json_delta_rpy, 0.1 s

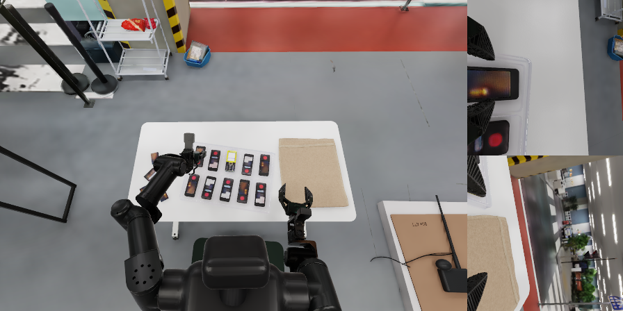R 436 -279 140, 99 -10 -12, -11 -99 -12, 95. L 629 228 51, 59 -3 -81, -5 -100 0, 54. Camera 66 -10 1243, 42 3 -91, 3 -100 -2

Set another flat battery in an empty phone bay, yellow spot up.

{"left": {"position": {"x": 10.0, "y": 4.9, "z": 13.9}, "rotation": {"roll": 0.2, "pitch": 1.8, "yaw": 0.4}, "grip": 0.61}}
